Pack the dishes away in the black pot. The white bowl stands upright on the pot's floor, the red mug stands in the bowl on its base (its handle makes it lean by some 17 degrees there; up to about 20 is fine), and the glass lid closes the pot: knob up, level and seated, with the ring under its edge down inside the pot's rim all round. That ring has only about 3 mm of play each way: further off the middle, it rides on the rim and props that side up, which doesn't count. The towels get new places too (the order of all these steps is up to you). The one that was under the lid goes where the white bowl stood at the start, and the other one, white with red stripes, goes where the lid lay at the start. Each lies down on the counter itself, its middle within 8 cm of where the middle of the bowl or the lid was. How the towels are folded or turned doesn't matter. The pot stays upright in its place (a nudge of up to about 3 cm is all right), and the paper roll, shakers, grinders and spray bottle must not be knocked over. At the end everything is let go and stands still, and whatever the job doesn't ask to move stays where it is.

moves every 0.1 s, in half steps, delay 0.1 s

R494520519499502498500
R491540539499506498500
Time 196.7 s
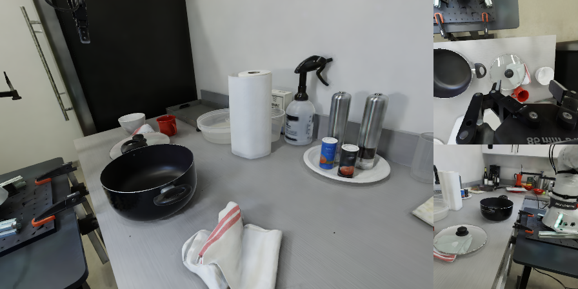C526 R403491424476595518452472583089e332410331

R487560557498508496493
R483570567498510496493
R481572571501510497492
R483570572501512497500
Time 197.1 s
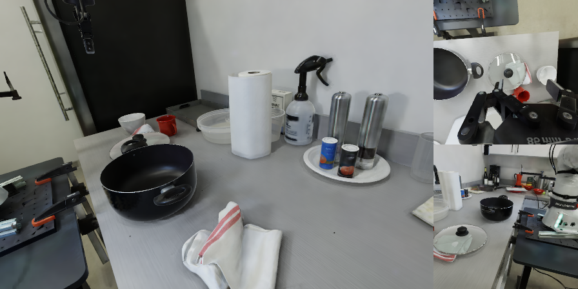C526 R401501431479596517453475585081e335409334

R485568571501512497495
R485568571501512497500
R483568572501512497494
R483568572501512497500
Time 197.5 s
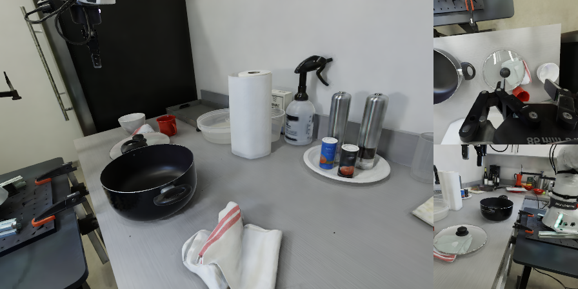C526 R398511441482597517456476587076e340407341

R483568572501514497493
R483568572501514497500
R483570572501512497494
R484570574501512497500
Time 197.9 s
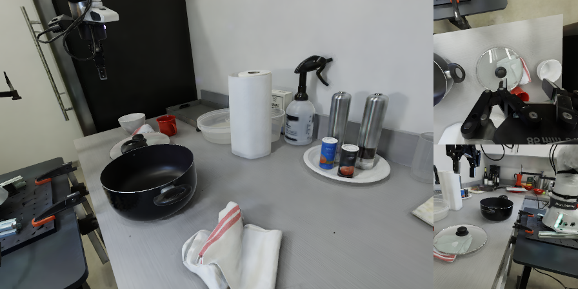C526 R396521450485597517460478589069e345407348

R486568573502512499494
R487568574499512498500
R489566578499512498495
R491566582498512496500
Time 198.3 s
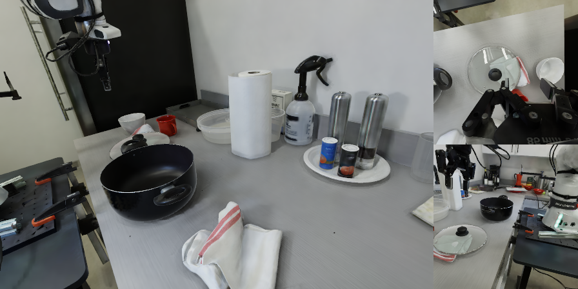C526 R392531458486597518465478591062e352408357

R493566582498510496494
R493568582498510496500
R493568582500510496493
R492568583500510496500
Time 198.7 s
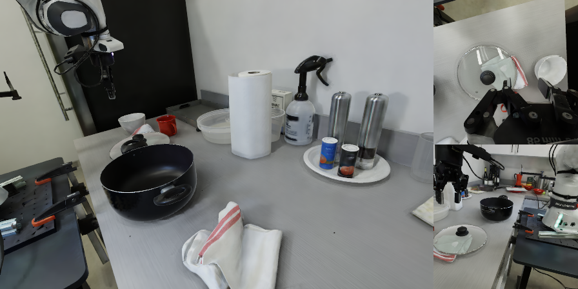C526 R390541467489598518469480593056e359411367

R492570583500510496494
R490570584500510496500
R493570585500510496494
R496570583500510496500
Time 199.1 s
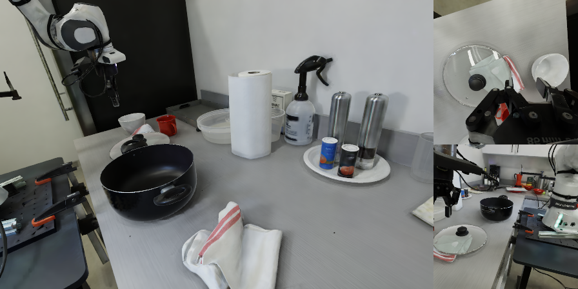C526 R387551477492598518472481594049e365416378

R499568580500510496494
R500560574500510496500
R503552566500508496500
R506534551500506496500
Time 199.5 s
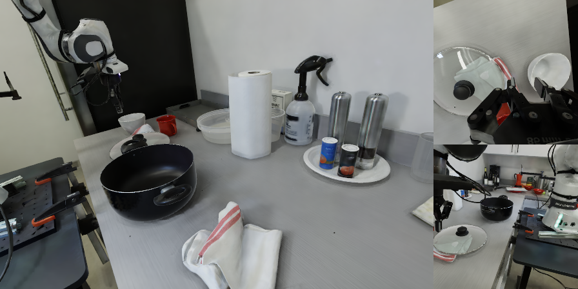C526 R385561485493598517476482595043e369421388

R509526543500506496500
R509520538500504496500
R510518536502504495500
R508516532
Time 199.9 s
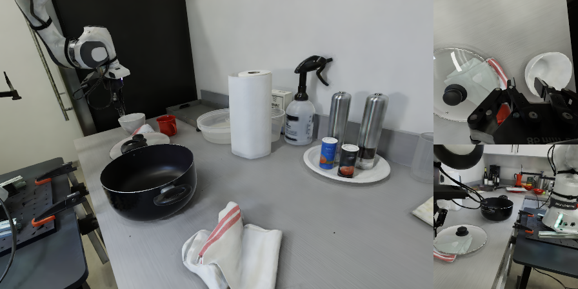C526 R384564489494598517477482596043e370425393

R507516530
R506516529501504497500
R506516529
R508514528
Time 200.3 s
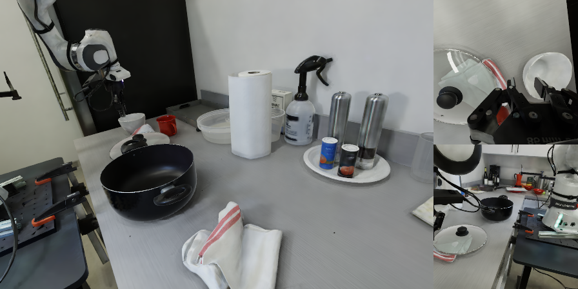C526 R384567491494598517478482596043e370427395

R509510525
R511506521
R511502517
R510500515502502495500
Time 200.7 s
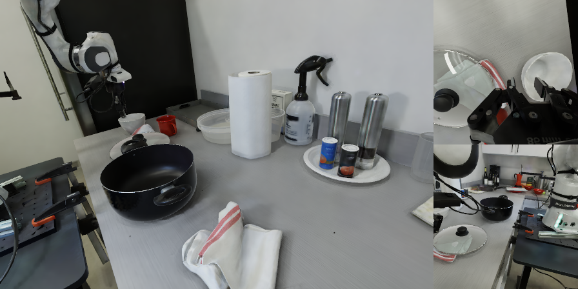C526 R383568493494598517479482596043e370428397

R509500513
R509498513
R508500511
R506500508
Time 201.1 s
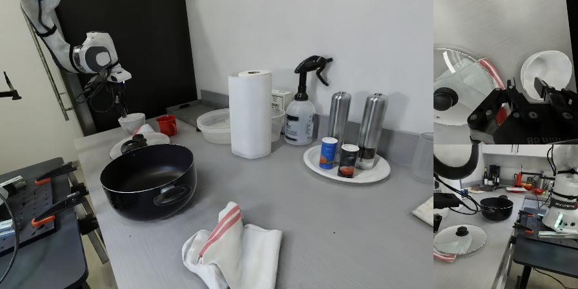C526 R384568494496598517479482596043e370429397

R505502504
hold
hold
hold
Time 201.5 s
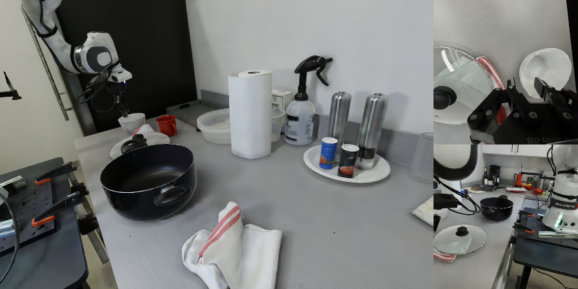C526 R385568494496598517479482596043e370430398

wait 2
R501522506
R502540512
R503546514
R501550515
R503546514
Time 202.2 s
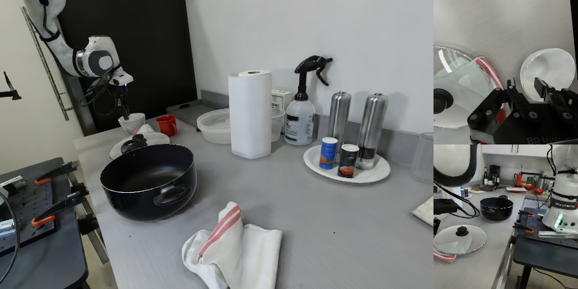C526 R385573495496598517479482596043e371432401

R503540514
R502534512
R501522511
R500518509
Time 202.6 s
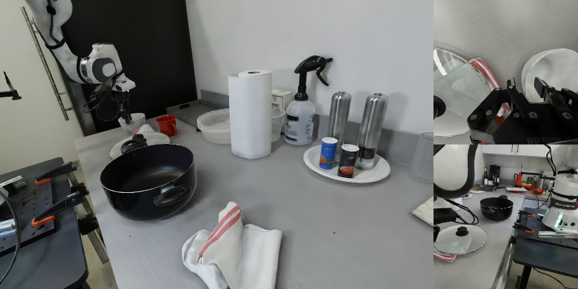C526 R385579497496598517479482596043e371436404

R501516506
R501518506
R501518506
R500516504
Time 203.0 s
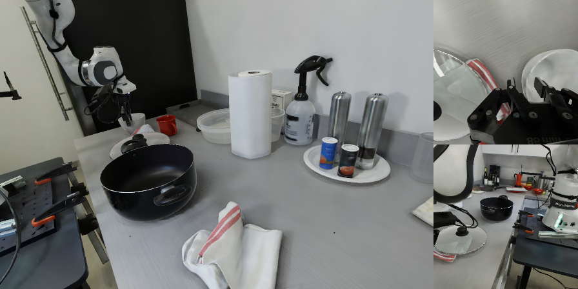C526 R385581497496598517479482596043e372438405

R500514504
R502508504
R502504504
hold
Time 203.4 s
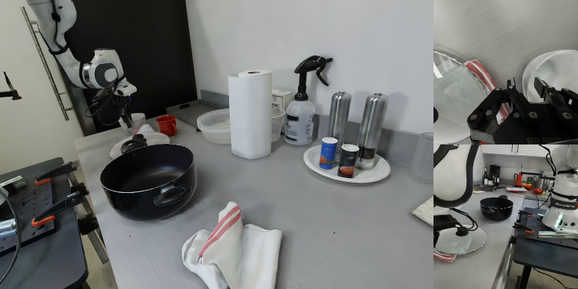C526 R385583498496598517479482596043e372439406

hold
hold
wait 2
R500502500500500500460
R500502500500500500460
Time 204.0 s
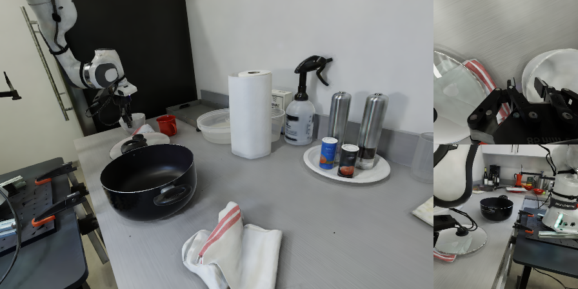C526 R385583498496598517479482596040e372439407

R500500500500500500461
R500500500500500500471
R500500500500500500481
R500500500500500500491
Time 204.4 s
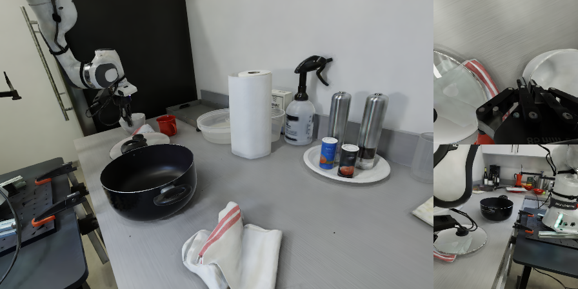C526 R385582499496598518479482596006e372439407

R499502494498500501494
R498504492498500501495
R498504492498500501495
R498504492
R498504492
R498504492
R498504492
R498474492
R499446494
R498418492
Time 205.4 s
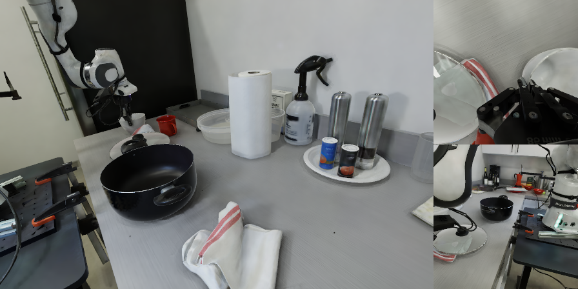C526 R385582499496598518479482596006e372438406

R497390495
R497366499
R496354500
R495352498
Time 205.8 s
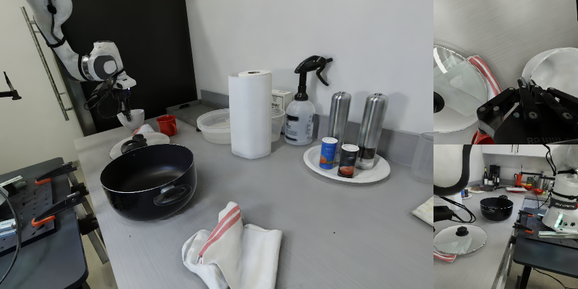C526 R386572499497599516478484596006e370434402

R493354495
R493386495
R492418493
R490446494
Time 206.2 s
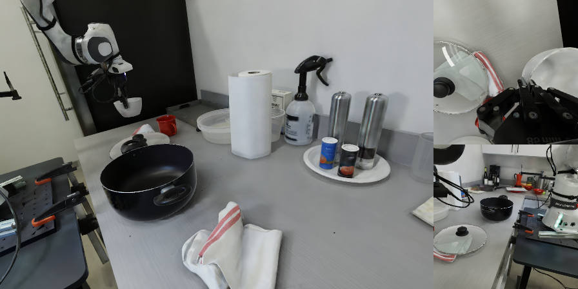C526 R386559499498599516479484596006e368427396

R491462496
R491464500
R493462504505500504495
R494462505
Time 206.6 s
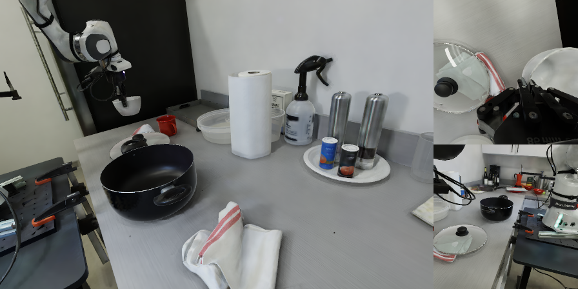C526 R386558498497599516480484597006e367426395

R496470500
R498482496
R500496496
R501504497
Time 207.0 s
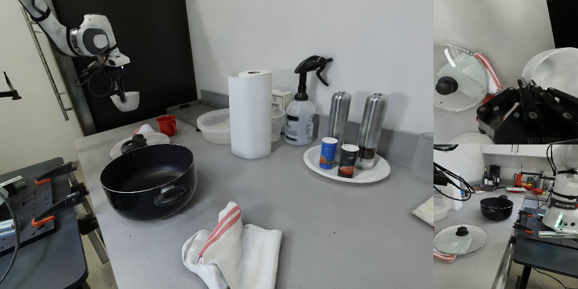C526 R385553498496598517479482596006e367424392

R500508500
R502506504
R501504506
R501504506
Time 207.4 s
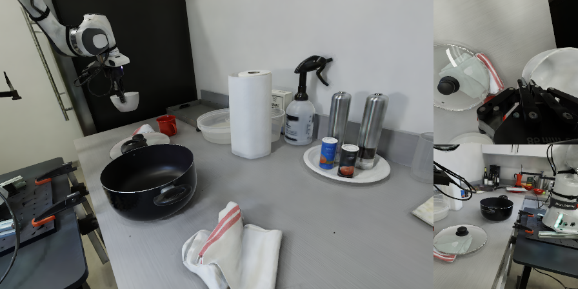C526 R385554497496598517479483596006e367423392

R501504506
R501504506
R501504506
R501504506
R514500479
R527496452
R530494441
R536488422
R535478412
R529474417
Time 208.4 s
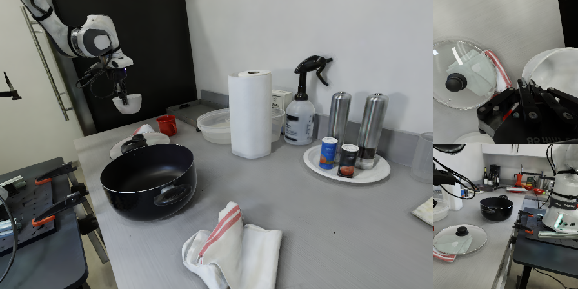C526 R391555489495599515479484596006e368422389

R528472411
R528472406
R524474415
R527476409
